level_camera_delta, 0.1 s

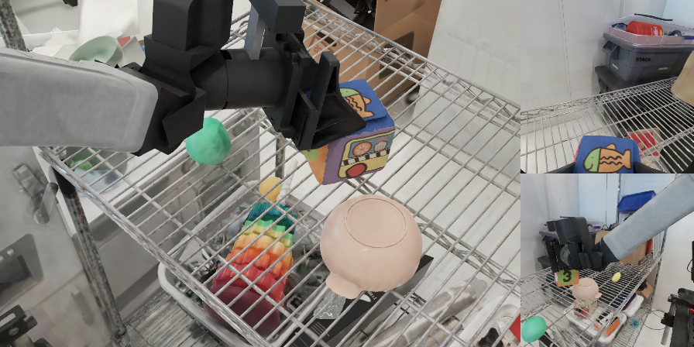R 87 441 485, 92 21 32, 34 -8 -94, 63. Camera 605, 0 75 66, 100 0 0

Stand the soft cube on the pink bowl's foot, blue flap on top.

R523444467507491489496
